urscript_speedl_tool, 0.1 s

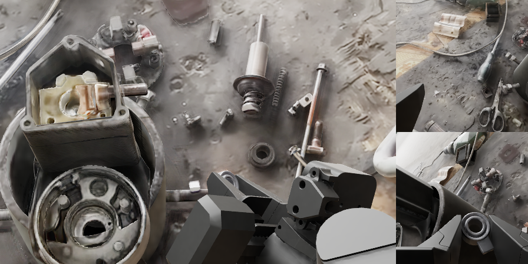R 26 840 255, -51 42 75, 73 67 13, 19. L -320 735 197, 12 66 74, 99 -1 -16, 85. Camera 1005, 0 94 34, 100 0 0

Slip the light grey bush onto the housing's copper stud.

speedl(in_tool([0.019, -0.043, -0.009, 0.11, 0.06, 0.31]), a=5) # right
rq_move(255) # right
speedl(in_tool([0.000, 0.000, 0.000, 0.00, 0.00, 0.00]), a=5) # left
rq_move(1) # left
